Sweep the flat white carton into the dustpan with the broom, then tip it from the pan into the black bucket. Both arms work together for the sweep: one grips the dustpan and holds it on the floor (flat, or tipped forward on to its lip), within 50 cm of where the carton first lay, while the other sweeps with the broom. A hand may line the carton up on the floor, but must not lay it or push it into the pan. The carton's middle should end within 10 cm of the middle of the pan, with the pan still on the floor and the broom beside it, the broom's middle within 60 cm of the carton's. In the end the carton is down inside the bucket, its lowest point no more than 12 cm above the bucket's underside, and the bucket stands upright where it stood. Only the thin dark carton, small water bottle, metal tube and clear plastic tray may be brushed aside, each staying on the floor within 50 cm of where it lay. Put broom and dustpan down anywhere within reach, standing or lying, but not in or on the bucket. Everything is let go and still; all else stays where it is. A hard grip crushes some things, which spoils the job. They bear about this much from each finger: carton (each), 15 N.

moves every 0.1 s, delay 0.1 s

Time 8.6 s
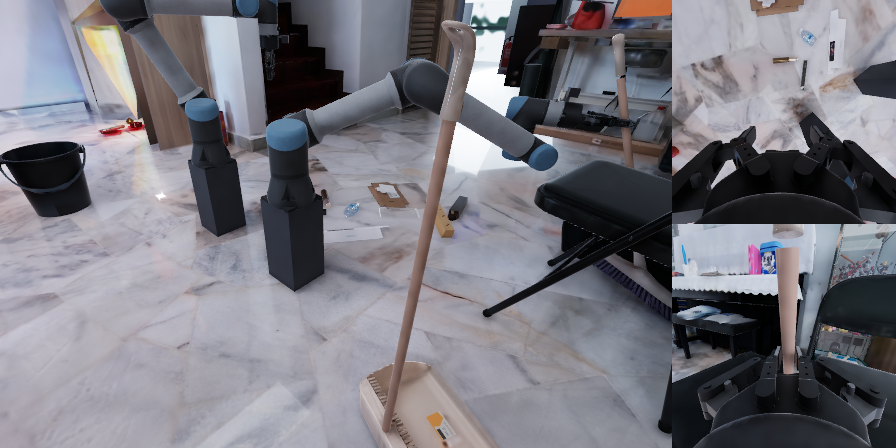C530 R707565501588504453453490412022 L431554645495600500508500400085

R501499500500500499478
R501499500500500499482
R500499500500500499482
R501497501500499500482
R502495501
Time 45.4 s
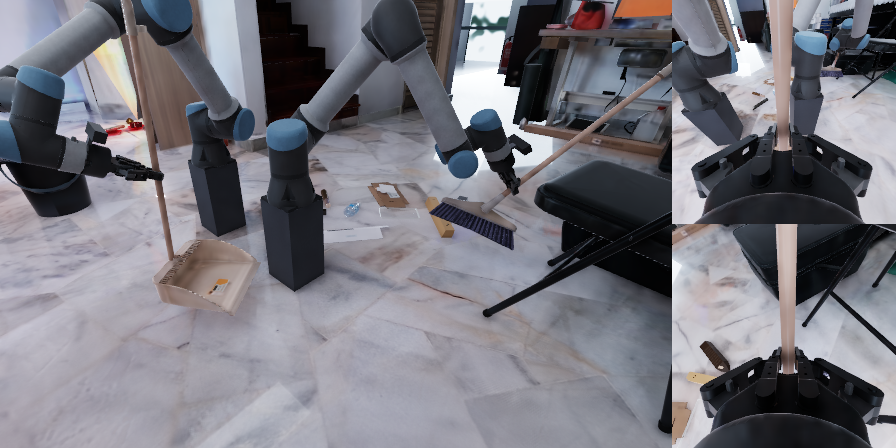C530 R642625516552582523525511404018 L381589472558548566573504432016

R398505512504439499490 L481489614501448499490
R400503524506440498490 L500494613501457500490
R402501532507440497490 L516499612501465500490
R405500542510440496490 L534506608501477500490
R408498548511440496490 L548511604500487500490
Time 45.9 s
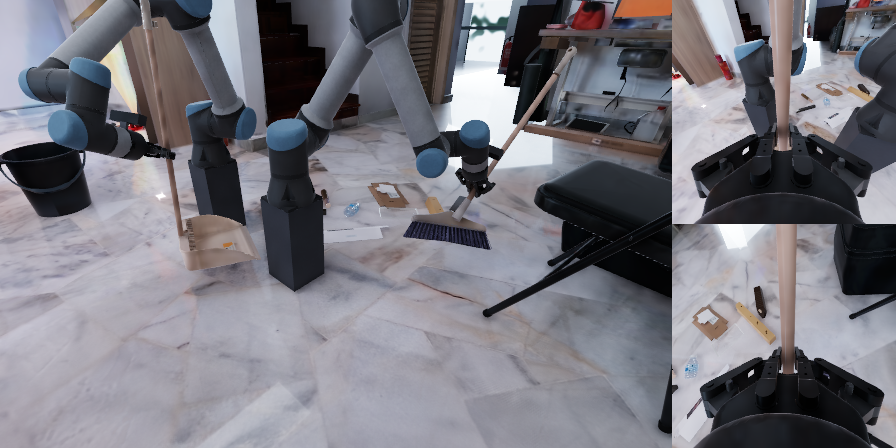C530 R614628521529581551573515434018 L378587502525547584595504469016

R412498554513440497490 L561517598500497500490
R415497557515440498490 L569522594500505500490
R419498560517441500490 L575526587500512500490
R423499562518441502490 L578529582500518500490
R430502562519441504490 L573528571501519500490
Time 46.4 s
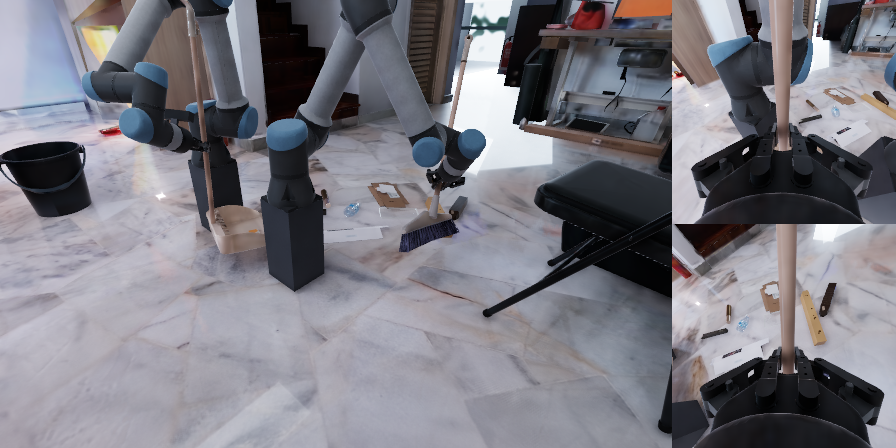C530 R588629536492573568598519492018 L396593531523548585596504472016

R436506562519442507490 L566526562501520500490
R444511560519444509490 L552521547501516500490
R452515557518446511490 L540516536500513500490
R462517549515453512490 L526510523500508500490
R470517543513459511490 L515506515500505500490
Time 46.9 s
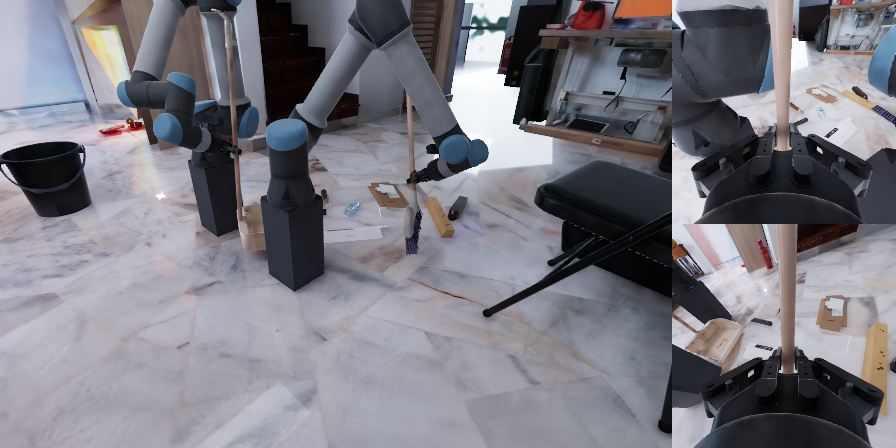C530 R568632555443556560580521556018 L415601548539547579589504454016

R479514532509469509490 L508503509
R486511524506477507490 L504501506
R492507516504486505490 L502500504
R496504510502492503490 L501500503
R498502506501496502490 L501499502
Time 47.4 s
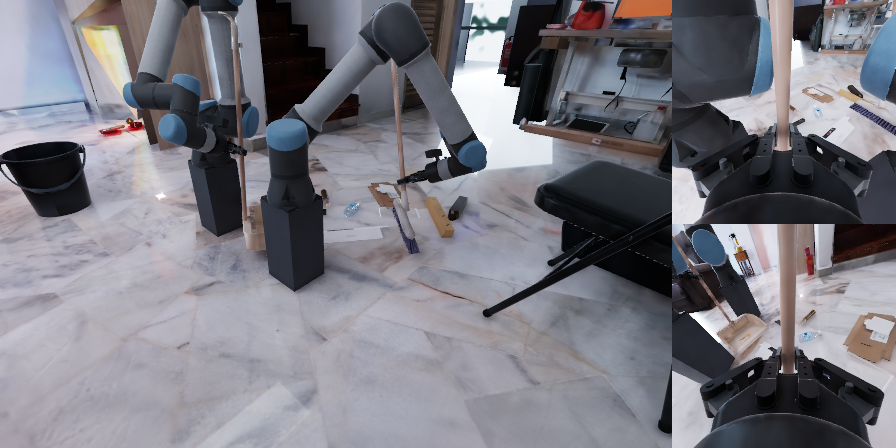C530 R563636563425546547561522576018 L417601550540548578588504452016

R499501504 L500499502
R500500503
R500500502
R500500502
hold
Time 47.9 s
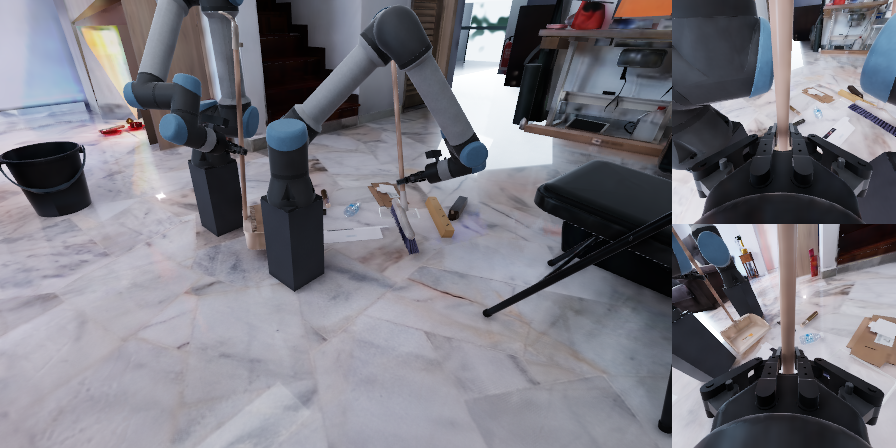C530 R562636564423545545559522578018 L417601550540547578588504452016

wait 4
L502501500
L503502500
R500502500 L507504501499500502490
R500504500 L511506502499500504490
R500509501 L514508503499500505490
R499514501 L515510504499500506490
R494518501 L512512504499500505490
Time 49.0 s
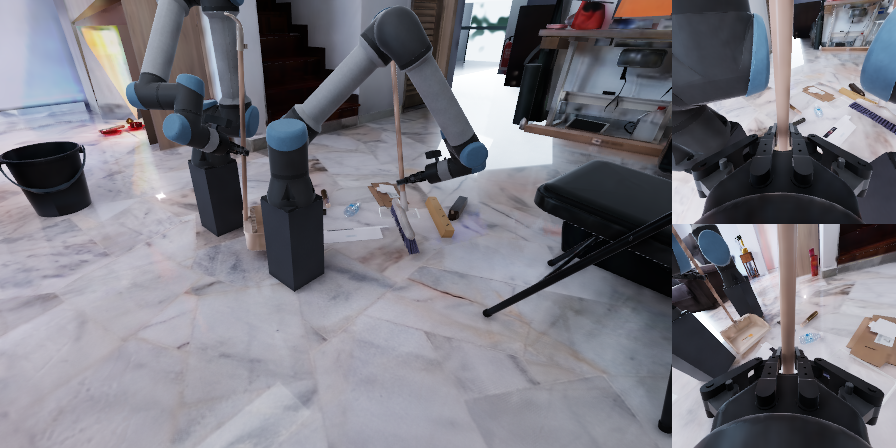C530 R562637564423545545559522578018 L419602551539549578588506452016

R490520501 L508513503499500505490
R482519500 L501513501499500503490
R475516500 L496512499
R467511499 L493510498
R461507498 L492509498
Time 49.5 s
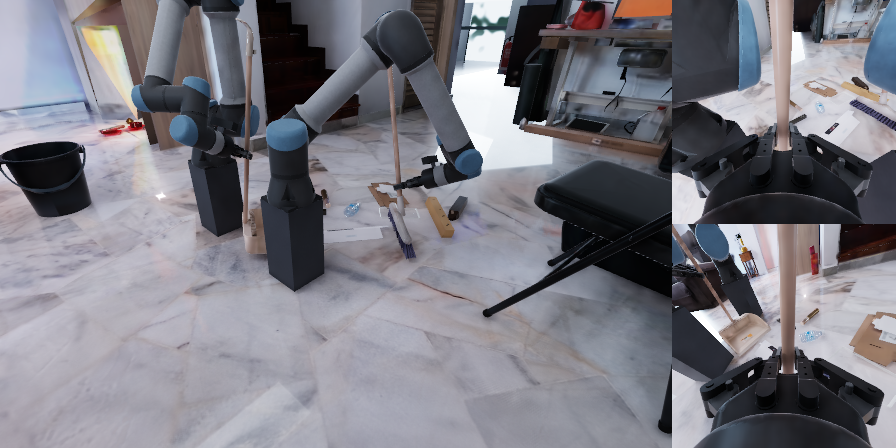C530 R558643564423545545559522578018 L421606551537552577587509452016

R456503497500499500490 L493507499
R452501496 L494505499
R447499496500498499490 L496503499
R443499495500497499490 L498502500
R439498495500497499490
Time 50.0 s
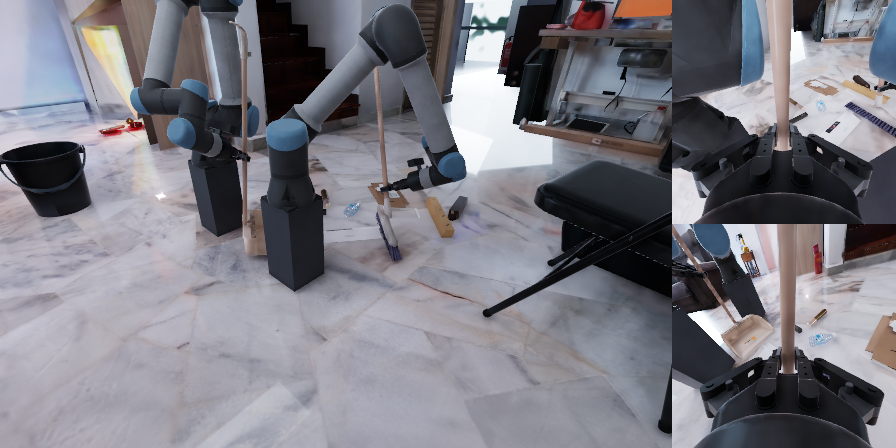C530 R545644564423545545558522578018 L419607551537552577587509452016

R436498495500496500490
R434498495500496500490
R433498495500496500490
R432498494500496500490
R432498493500496499490
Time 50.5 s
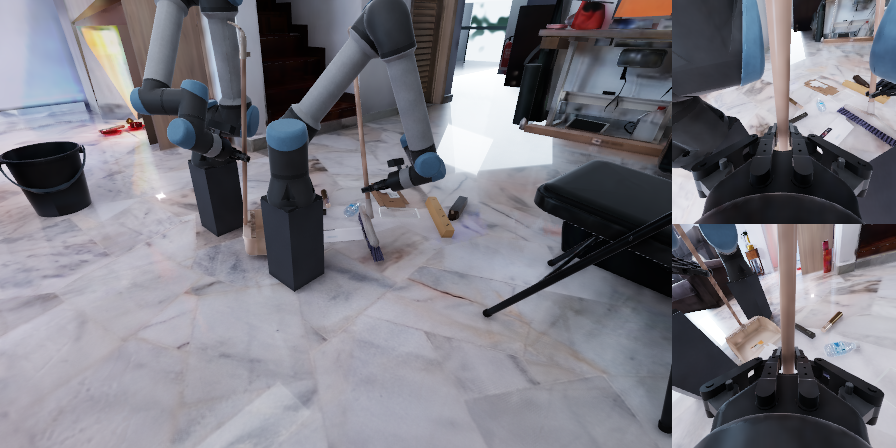C530 R524644562421545542555522581018 L419608551537552577587510452016

R431499493500496499490
R431499492500495499490
R431499492500495500490
R431499491500495500490
R434498491500496500490
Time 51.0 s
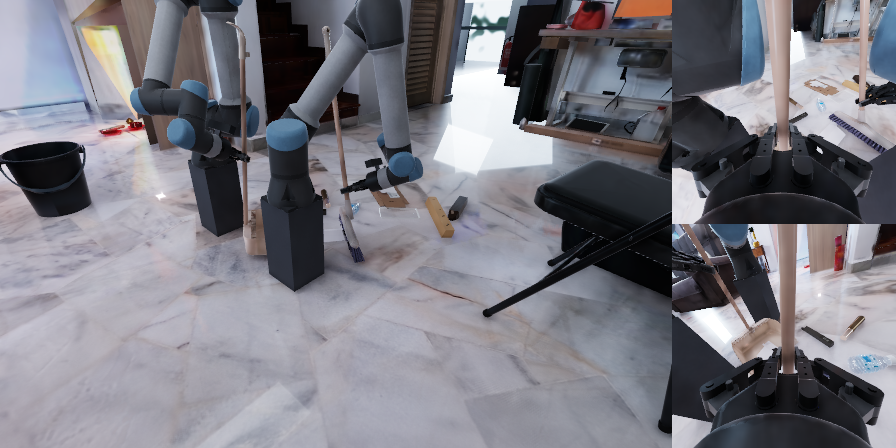C530 R506644560419545538552522583018 L419608551537552577587510452016

R437498491500496500490
R446498492500497499490
R454499493
R467499494500498499490
R477499496
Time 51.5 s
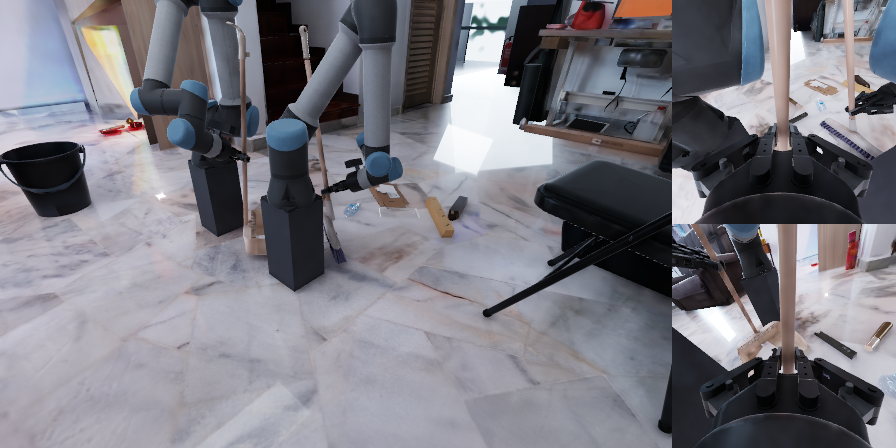C530 R488644558418545535549522584018 L419608551537552577587510452016

R486499497
R493499498
R497499499
R499499499
hold
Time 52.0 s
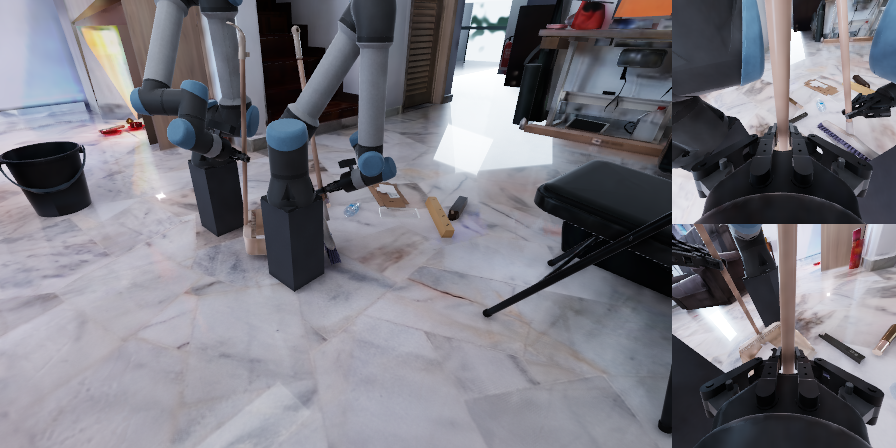C530 R484644557418545535548522585018 L419608551537552577587510452016

hold
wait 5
R503497501
R506494501
R514488502 L499497499
R521483503500501500490 L497495499
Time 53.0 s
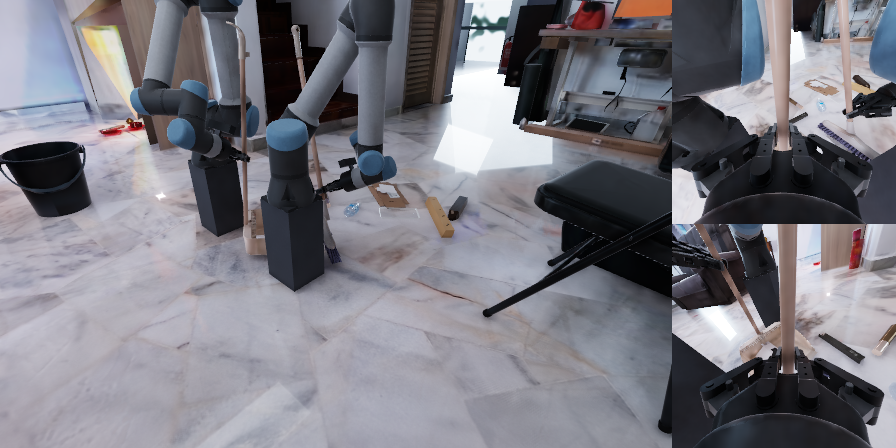C530 R484643557418545535548522585018 L419608551537551577587510452016

R531477505 L493489498501500498490
R538473506500502500490 L489484497501500497490
R542472507 L484480495501500496490
R544473507500503500490 L480478494501500495490
R540476506 L479480494501500496490
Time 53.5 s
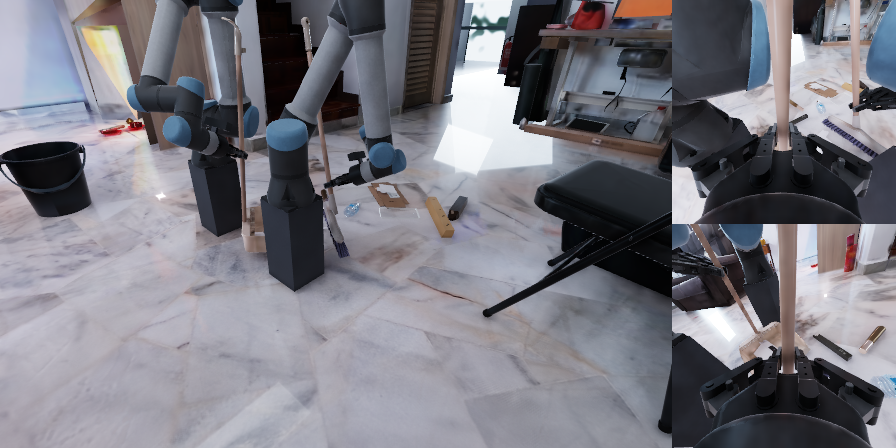C530 R494636558419545536550522584018 L416604550538550578587508452016

R535480506 L479483494501500496490
R527485505 L484488495
R520490504 L488493496
R513494503 L492496497
R508496502 L495498498
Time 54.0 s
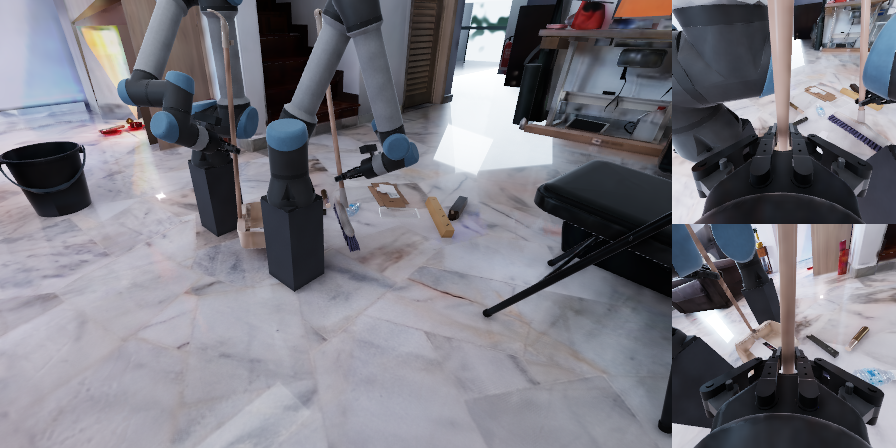C530 R503631559419545538551522583018 L411600549539548578588506452016

R504498501 L497499499
R502499501
hold
hold
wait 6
R505501498500503498490 L496499499
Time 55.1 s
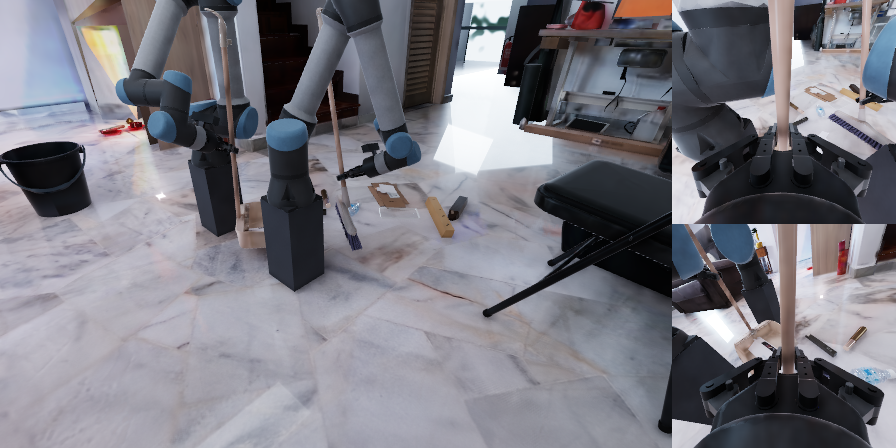C530 R504630560419546538551522583018 L410599548540548578588505452016

R510502496499505496490 L491498498
R525504490496512490490 L481495492
R537505484494517485490 L471492486
R557508474490525479490 L459485474500501499490
R573511466487532473490 L449480463
R586514457483538470490 L443473450
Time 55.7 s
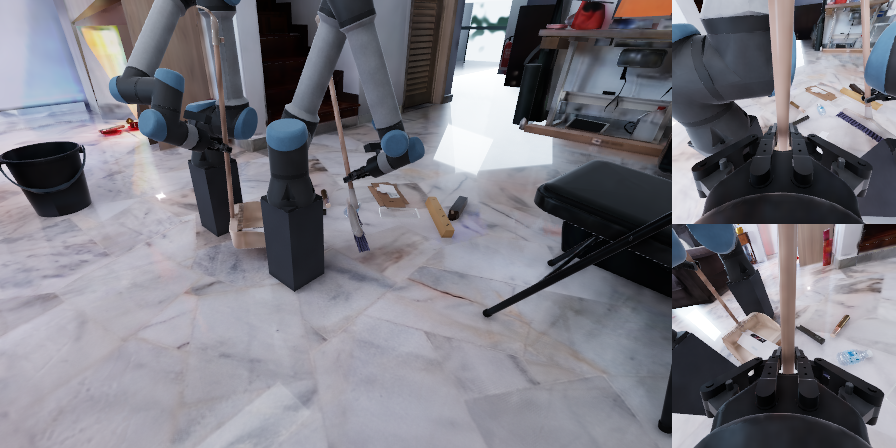C530 R515632556434559546566518573018 L402597544540548578588505452016

R595516450480542469490 L438467440501502499490
R599518444476545470490 L435463433501503499490
R600520439474547472490 L432460429501504499490
R596522435472549474490 L428459430501505499490
R592525431471550477490 L425458432500506499490
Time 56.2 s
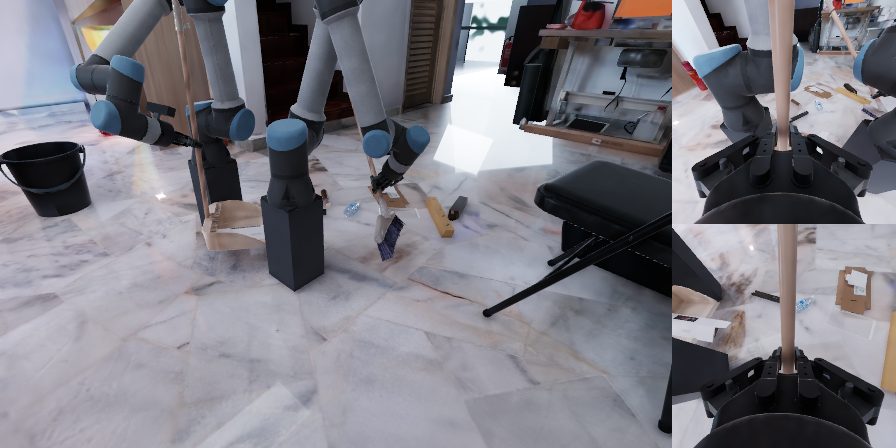C530 R544638540479585548594505533018 L383586525543547577586504450016

R582528429470550480490 L421458438500507499490
R574531427469551482490 L417457443500509499490
R561535427468551484490 L414457452500512499490
R550538426467551485490 L411457459501514499490
R537542429466551486490 L412457470501519499490
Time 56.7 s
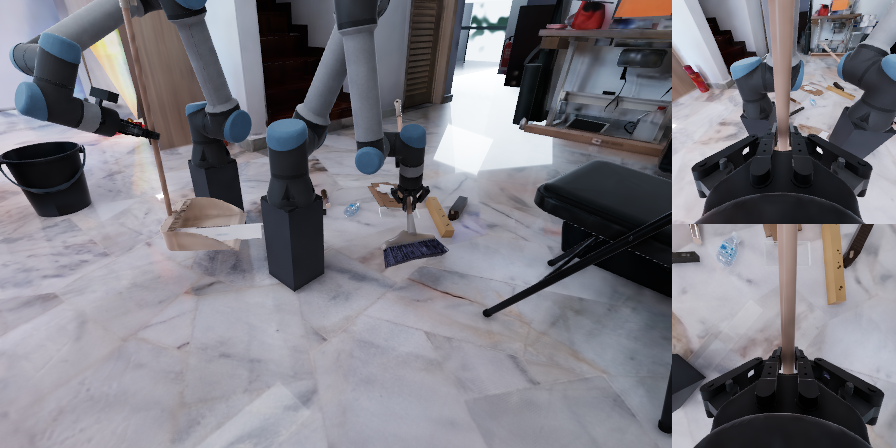C530 R566646521513597523599490488018 L362574508549547573582504443016

R527545431465550486490 L413458479501522499490
R518551435465550486490 L419460491500527499490
R510557440464549486490 L425461500500531499490
R504562448466547487490 L436464508500536499490
R500566455467545488490 L445466514500540499490
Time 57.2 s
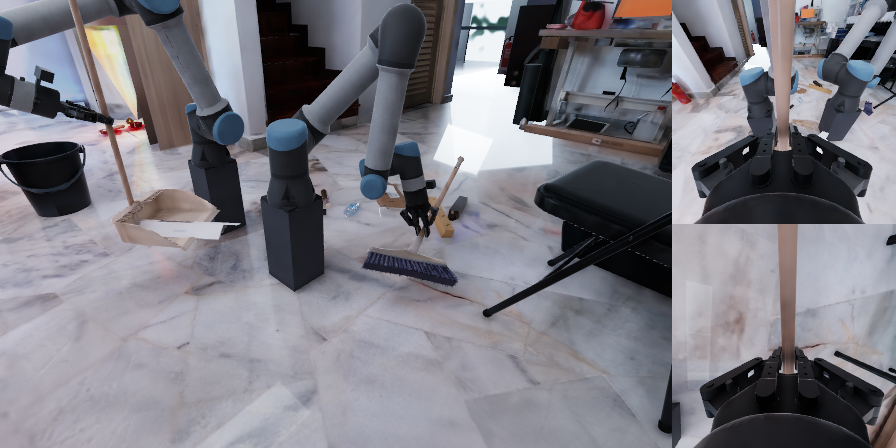C530 R574661501526594476578465448018 L337562502566547559566503425016

R497566466472539491490 L458470516500544499490
R495566474477533493490 L467472517500547499490
R495560483483524495490 L476474514500550500490
R495555489489516497490 L483477511500552500490
R496545494493510498490 L487479505500553500490
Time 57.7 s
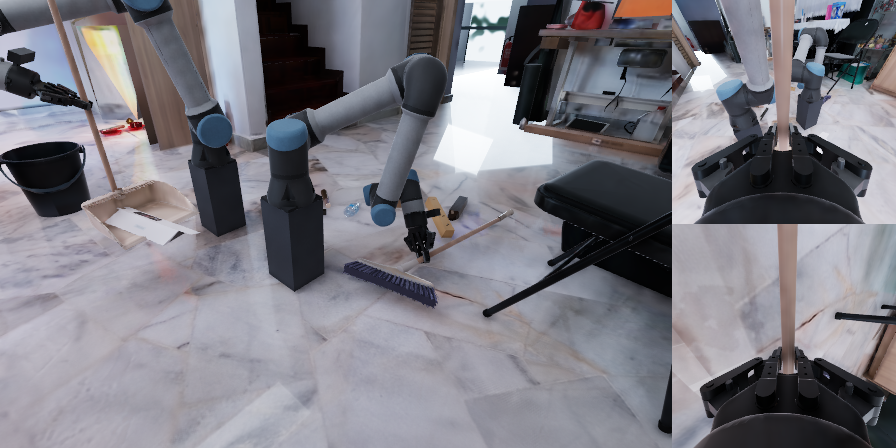C530 R575681491517579442549442435018 L323552507587546519520503402016

R496538497496505499490 L488482500500554499490
R497528498498503500516 L487484494500554499490
R497520499499501500516 L484485490499554499490
R497513499499500500516 L479486486499554500490
R497508499499500500516 L474487484499554500490
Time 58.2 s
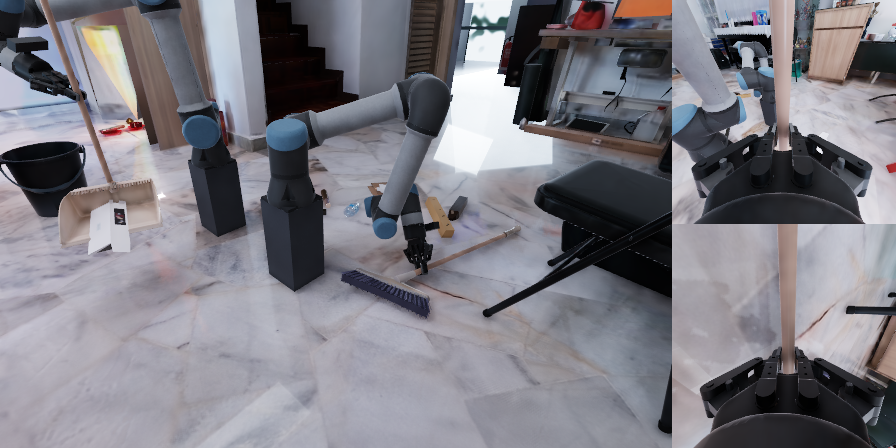C530 R574690490515578439546440435020 L320546506584546470465503406016

R498504499499500500515 L466487483499554500490
R498503499 L460487484499554500490
R497499502 L452487486499554499490
R496496505 L445487488499554499490
R495486511500500501526 L438486492499553499490
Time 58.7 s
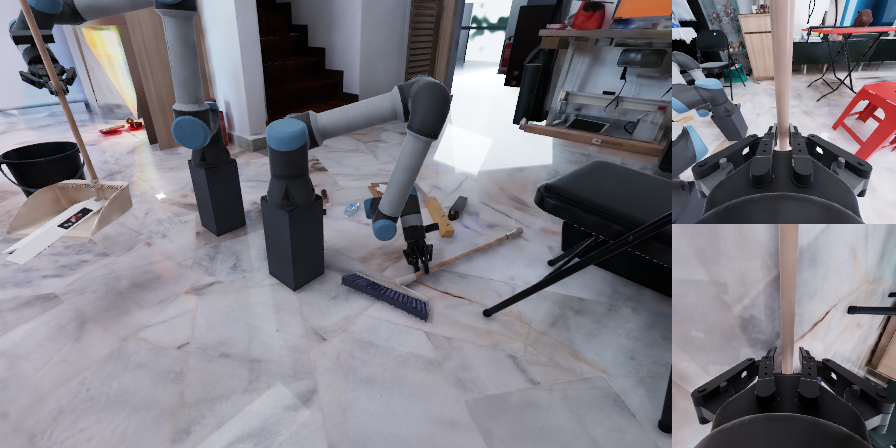C530 R574691490515577438546439435034 L308543501554546430420502440016

R494476515500500501526 L433486495499552500490
R494457519500500501540 L430486500499550500490
R494441522500500500540 L429485503498548500490
R494429520500500500540 L430485508498545500490
R494423518500500500526 L431485511498542500490
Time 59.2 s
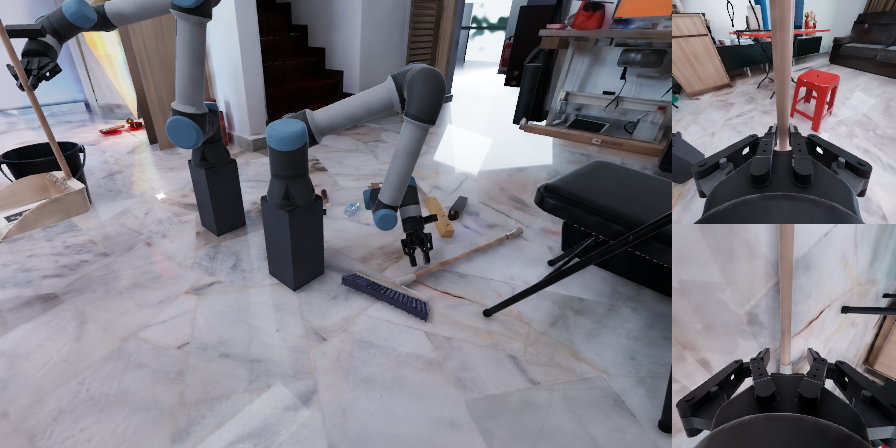C530 R573680495515577438546439435069 L287539500510547412401502489016

R495429513500500500516 L431484515498541501490
R495437510500500500511 L430484518498540501490
R496454506 L425484524498541501490
R497469503 L420483528498543501490
R498482501 L413483534498545501490
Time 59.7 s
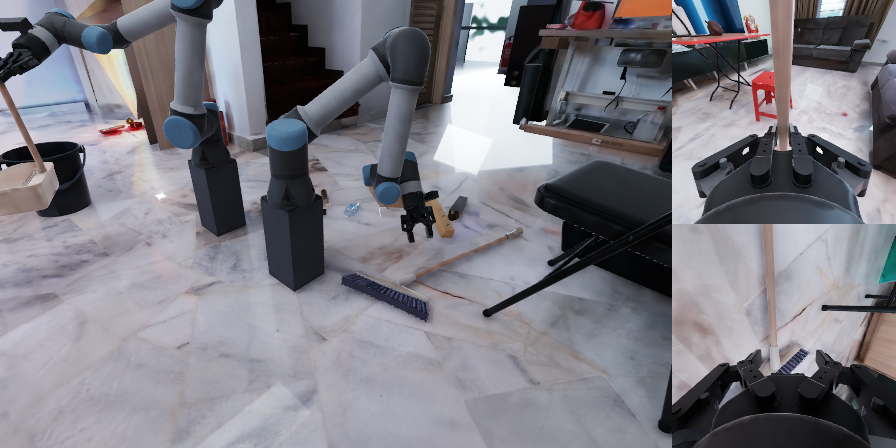C530 R572662499515577438546439435085 L265535506473546416405501531016

R498490500 L409482539498547501490
R499495500 L405480543498549501490
R499497500 L402479546498549501490
L400477547499550502490
L399477548499550502490
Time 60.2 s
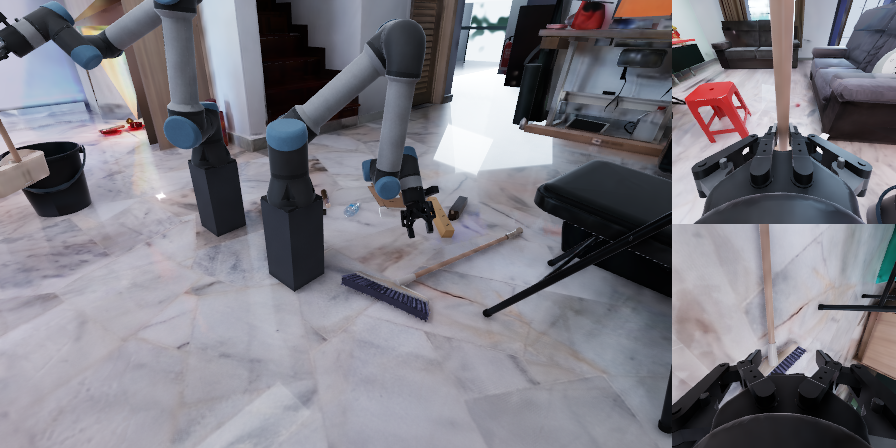C530 R572659499515577438546439435085 L237530518436546439432501573016

L399477547499551502490
L399477545499551502490
L400479541499552502490
L401480538500552502490
L403485533500553502490
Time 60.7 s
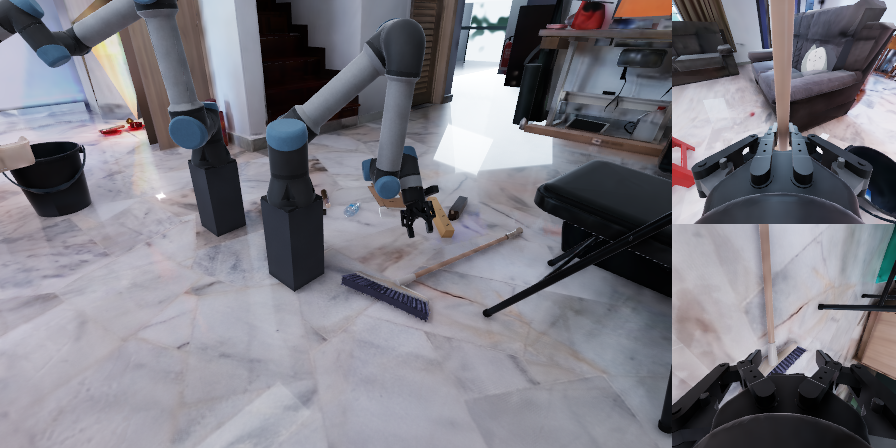C530 R571659499515577438546439435085 L206524533413546481479500598016

L405490530500553502490
L410500530501552502490
L414508531501552502490
L423518533501549502490
L430525535502546502490
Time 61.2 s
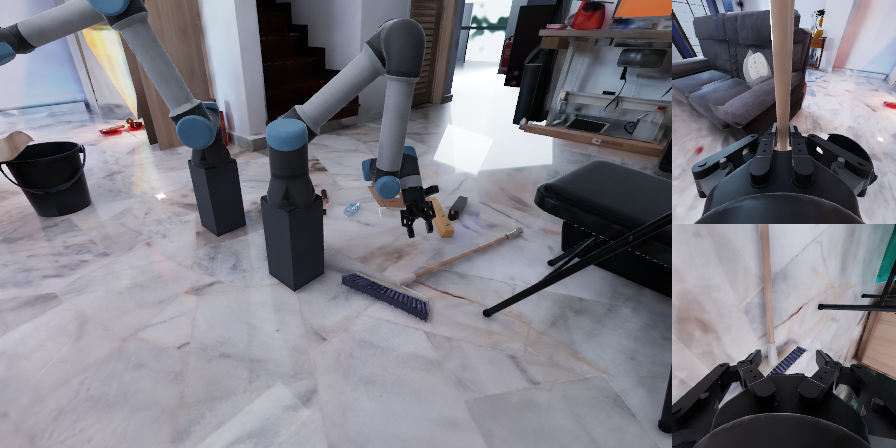C530 R571659499515577438546439435085 L180522543414545526529500596016

L444527533502539501490
L455527531502532501490
L469522523501523501490
L480517516501515501490
L488511509500509501490
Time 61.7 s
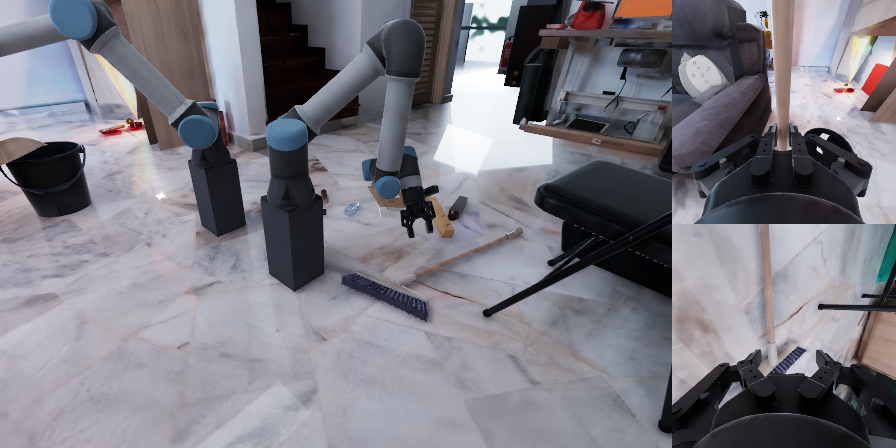C530 R571659499515577438546439435085 L163529553431543558564499576016

L493507505500505500490
L496505502
L498503501
L499503500
L499503500
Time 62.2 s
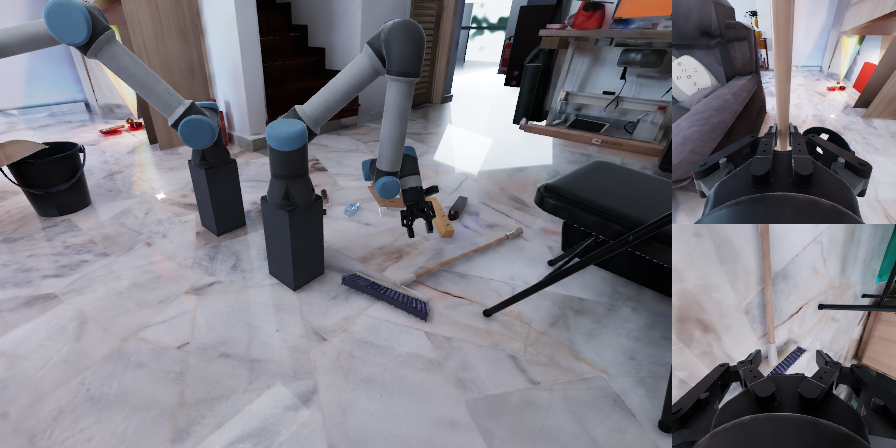C530 R571659499515577438546439435085 L162531554434543561568499574016

L499502500
hold
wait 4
L500497505498500500490
L501495511497500500490
L501489526492500500490
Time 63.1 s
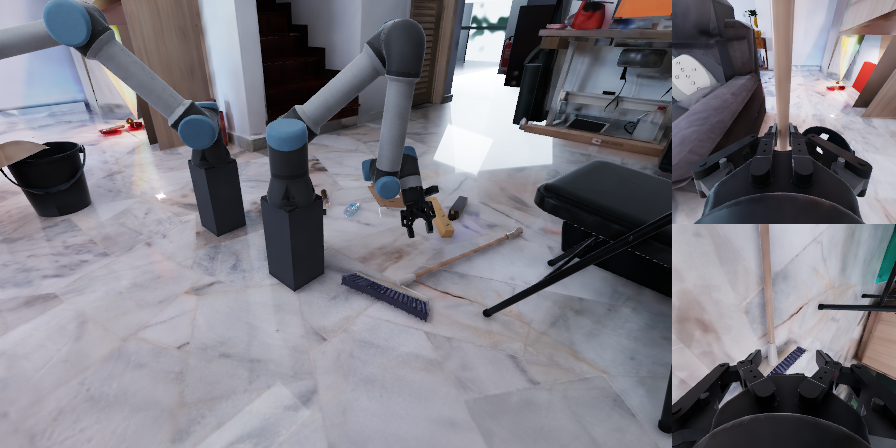C530 R571659499515577438546439435085 L161532555434544561568499574016

L501483540488500500490
L501477561482500500490
L501473577477500500490
L501473592473500500490
L501474602471500500490
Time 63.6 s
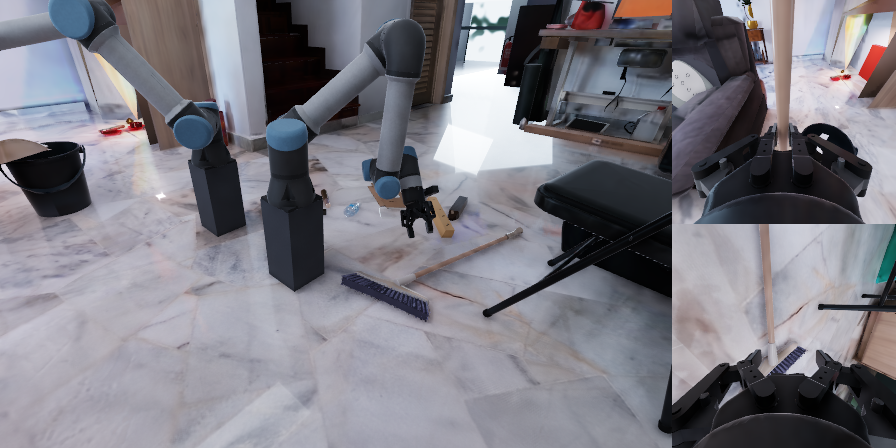C530 R571659499515577438546439435085 L160527571434554553568511573016

L502478609469500500490
L502482612469500500490
L502487614468500500490
L502491614468500500490
L502495612469500500490
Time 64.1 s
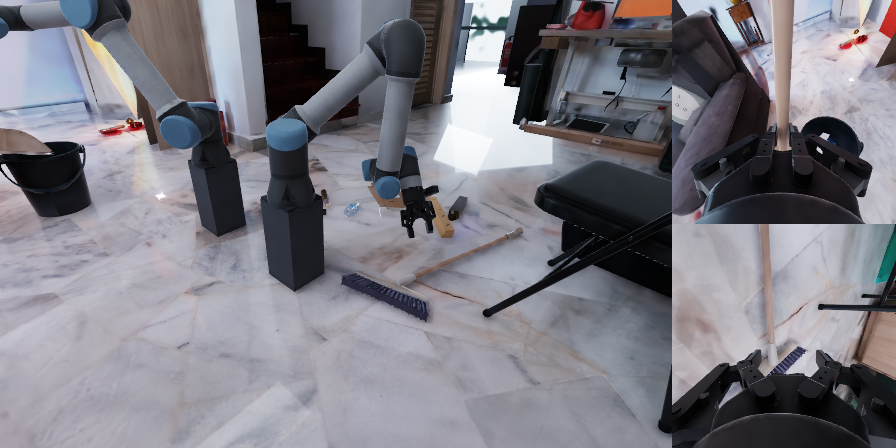C530 R571659499515577438546439435085 L160523604435568533568533565016

L502499609469500500490
L502501598472500501490
L501505587475501500490
L501506567480501500490
L501506551485500500490
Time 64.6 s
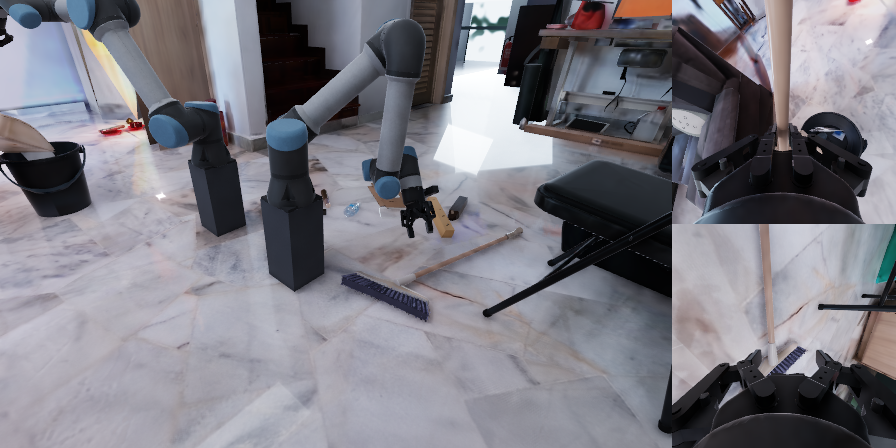C530 R571659499515577438546439435085 L160523632435575514568549554016

L501505533490500500490
L500503519494500500490
L500502510497500500490
L500501505
L500500502
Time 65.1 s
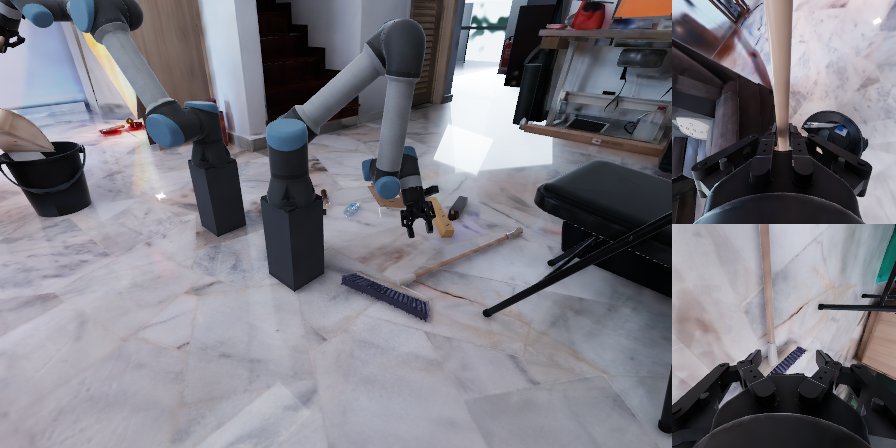C530 R571659499515577438546439435085 L160525642435576507568554549016

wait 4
L504497496500499500490
L507494491501497500490
L517485481502494500490
L526476471504491500490
L541463461507488501490
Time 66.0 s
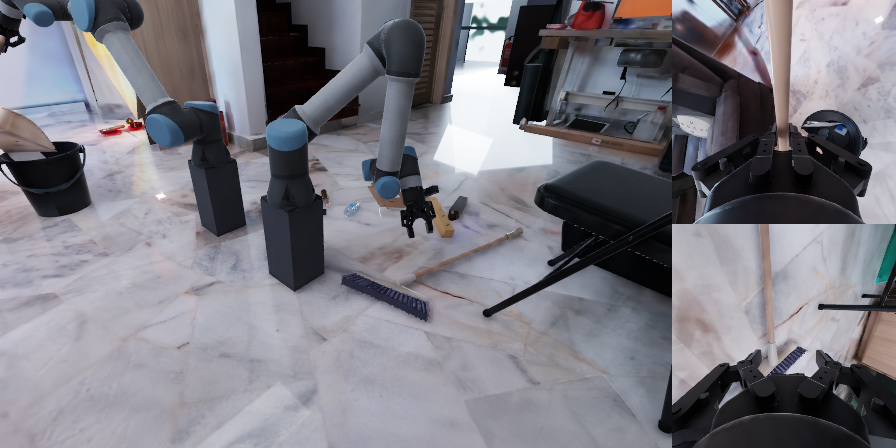C530 R571659499515577438546439435085 L162523640435576505567554551016

L554454453509486501490
L564450461512488501490
L570450473513491501490
L570460500515500500490
L569471525516508500490
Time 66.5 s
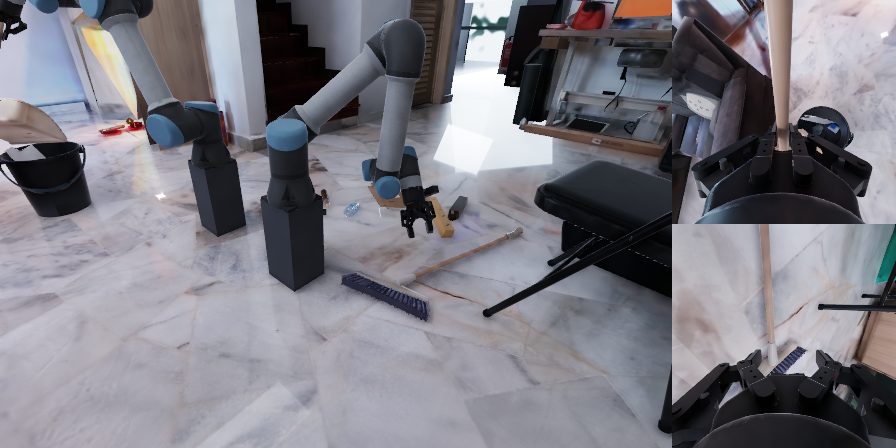C530 R571659499515577438546439435085 L177511631434575505561549562016

L562488554515517500490
L557502576515523500490
L552517590513528499490
L549528598512530499490
L549538599511531499490
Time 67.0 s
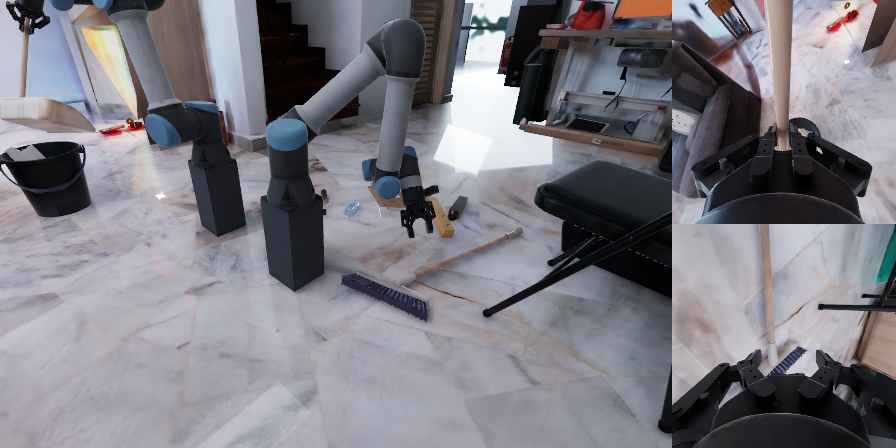C530 R571659499515577438546439435085 L195509647438574527571539558016

L549545598511530498490
L551553593511528498490
L552560588511527497490
L552570579511523496490
L551577571512519496490
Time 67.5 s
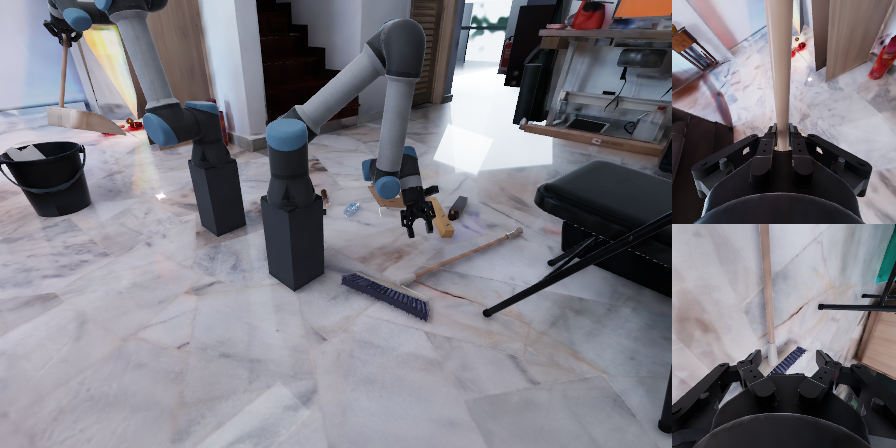C530 R571659499515577438546439435085 L209523676451570552587532538016

L544587558513513495490
L538595547514509494490
L524602534515504493490
L512607524515501493490
L496610516516500492490
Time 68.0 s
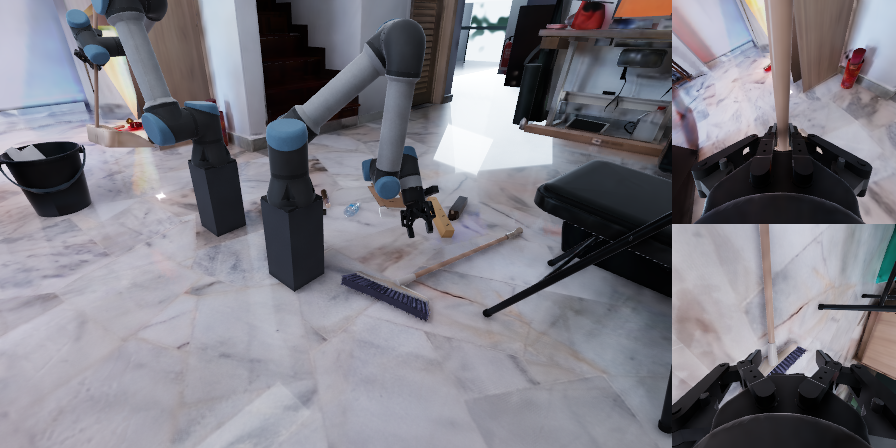C530 R571659499515577438546439435085 L220550694463564567593523530016

L485610511516501492490
L475608509515504492490
L468604509515507493490
L469596508513509494490
L470588508511510495490
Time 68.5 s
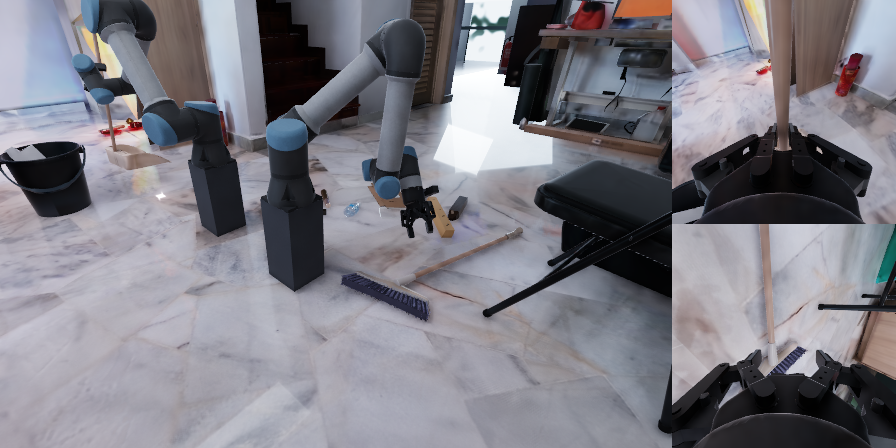C530 R571659499515577438546439435085 L215585699471555578595509529016

L477574506508508496490
L483563504506507497490
L489548501504504499490
L494536499502502499490
L496523498
